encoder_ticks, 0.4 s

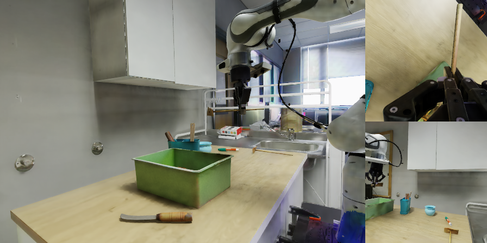R joints -29 -34 19 -129 13 92 -56, 364 -6 273, -7 8 -99, -66 75 11, 6. Camera 75 786 292, 59 -81 -6, -81 -59 -4
1718,1663,2267,577,2200,3093,1409,6

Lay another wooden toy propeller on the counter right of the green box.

1697,1574,2286,392,2244,3252,1538,0
